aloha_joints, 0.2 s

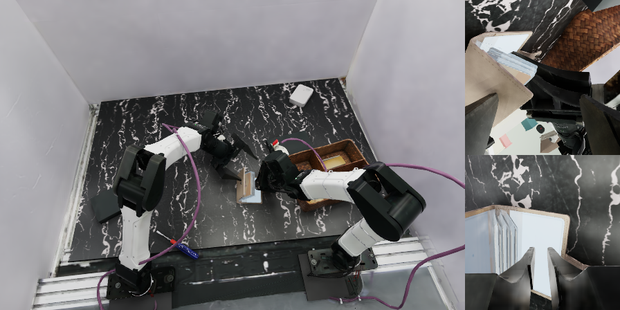R joints 35 88 33 8 2 45, 278 -87 24, 58 37 -73, -2 -89 -46, 15. L joints -32 123 91 -37 39 -68, 318 -46 85, -10 -69 -71, 51 -65 56, 88. Camera -143 26 891, 54 -4 -84, -10 -99 -2
[-0.565, 2.140, 1.583, -0.647, 0.681, -1.183, 0.97, 0.616, 1.533, 0.574, 0.146, 0.028, 0.785, 0.17]

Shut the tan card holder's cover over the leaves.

[-0.565, 2.138, 1.581, -0.642, 0.684, -1.187, 0.97, 0.618, 1.562, 0.574, 0.120, 0.031, 0.783, 0.17]
